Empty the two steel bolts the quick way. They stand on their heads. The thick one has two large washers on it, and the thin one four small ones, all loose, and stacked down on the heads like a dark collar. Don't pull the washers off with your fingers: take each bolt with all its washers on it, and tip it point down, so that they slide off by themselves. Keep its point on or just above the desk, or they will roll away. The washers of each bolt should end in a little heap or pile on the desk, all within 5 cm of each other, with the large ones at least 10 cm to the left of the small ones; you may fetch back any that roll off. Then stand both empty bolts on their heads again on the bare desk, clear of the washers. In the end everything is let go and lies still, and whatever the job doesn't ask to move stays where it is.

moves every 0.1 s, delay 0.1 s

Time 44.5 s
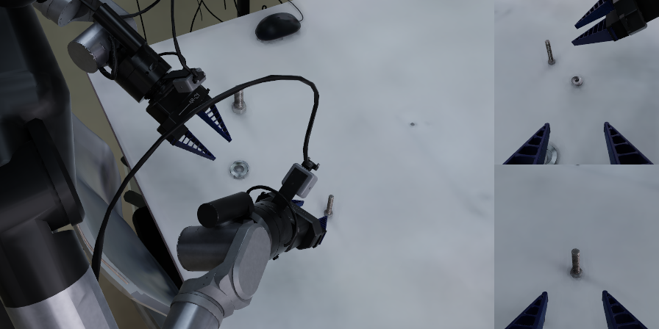C553 R530740407552554565578500437049e469685304 L490731432574547451445500416050e386666493

hold
hold
hold
hold
hold
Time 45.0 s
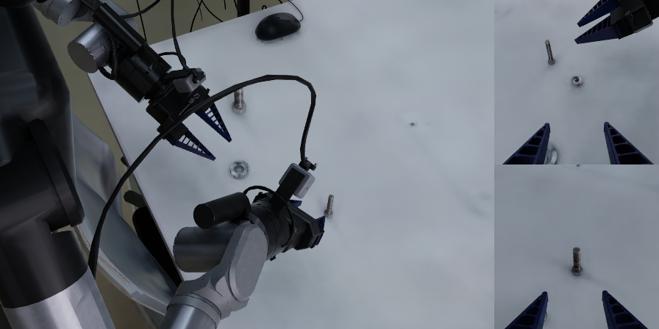C553 R530740407553554565578500437049e469684303 L490731432574547451445500416050e386666493

hold
hold
hold
hold
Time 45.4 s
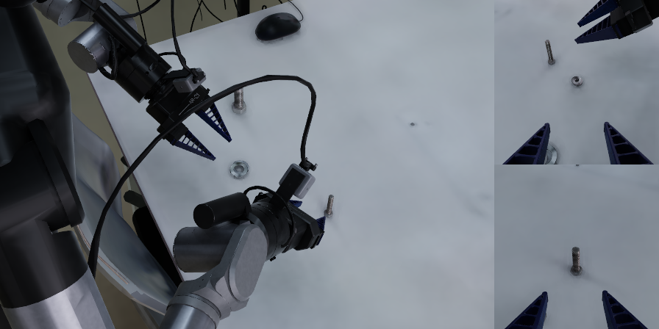C553 R530740407553554565578500437049e469684303 L490731432574547451445500416050e386666493

hold
hold
hold
hold
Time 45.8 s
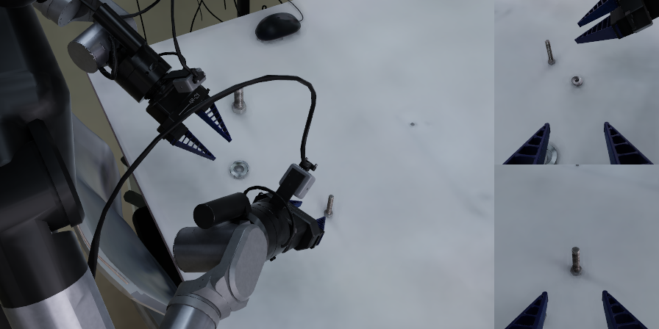C553 R530740407553554565578500437049e469684303 L490731432574547451445500416050e386666493

hold
hold
hold
hold
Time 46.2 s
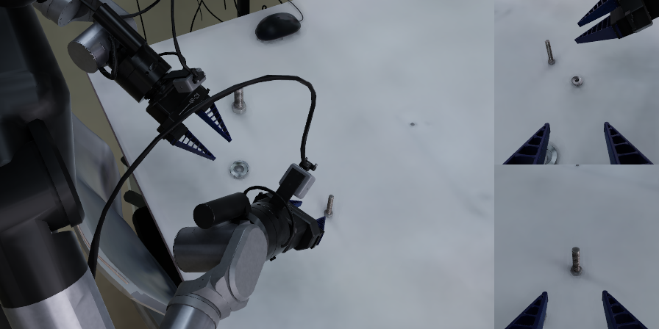C553 R530740407553554565578500437049e469684303 L490731432574547451445500416050e386666493

done
